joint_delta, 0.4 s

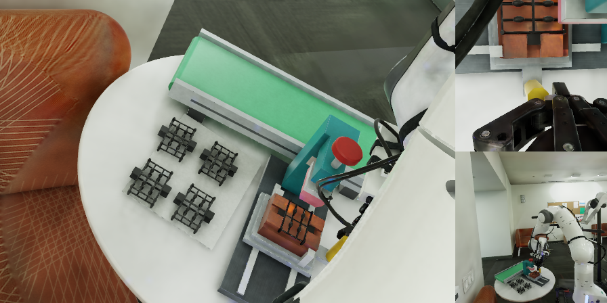R joints -28 29 -26 -128 50 148 33, 323 -422 61, 21 10 -97, 77 -63 10, 0. Camera 0 197 702, 52 -50 -69, -30 -86 40

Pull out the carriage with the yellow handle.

R496403496360523547420499
